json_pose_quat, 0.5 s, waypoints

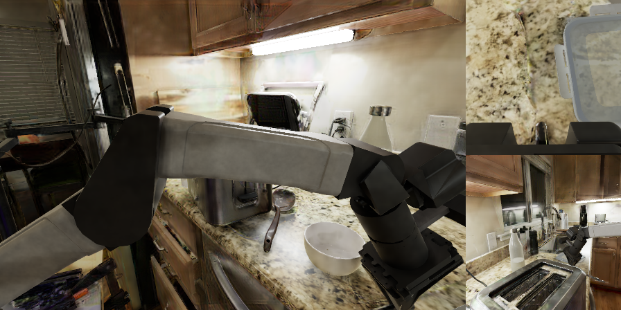R 514 -305 17, 48 -26 -84, -47 -88 0, 14. Camera 171 -364 341, 58 76 -30, 79 -61 -3
{"arm": {"position": [0.514, -0.305, 0.017], "rotation": [0.069, 0.930, -0.232, 0.277], "gripper": 0.014}}

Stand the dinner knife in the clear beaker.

{"arm": {"position": [0.505, -0.279, 0.223], "rotation": [0.112, 0.832, -0.189, 0.510], "gripper": 0.000}}
